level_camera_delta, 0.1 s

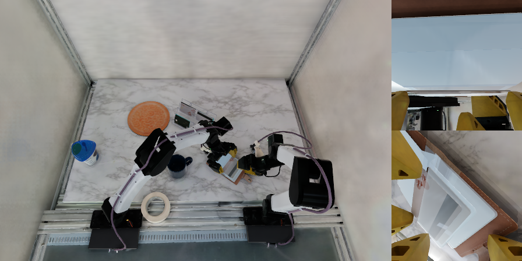R 231 937 365, -62 78 7, 78 63 -7, 49. L 167 936 390, 52 79 -34, 63 -8 77, 84. Camera 970, 2 86 51, 100 -2 0

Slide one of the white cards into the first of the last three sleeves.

R493492504497522490501 L502505499489493502495
